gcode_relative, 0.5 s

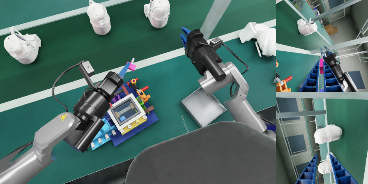R 557 -320 211, 95 -3 -31, -31 4 -95, 28. L 440 -39 293, 64 -74 -19, -14 -36 92, 8. Camera 144 23 878, 31 -11 -94, -33 -95 0

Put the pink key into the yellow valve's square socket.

T1 G91 G1 X-8.0 Y41.9 Z-84.4 A8.5 B27.0 C8.1 S27.7
T2 G91 G1 X0.0 Y0.0 Z0.0 A0.0 B0.0 C0.0 S0.0
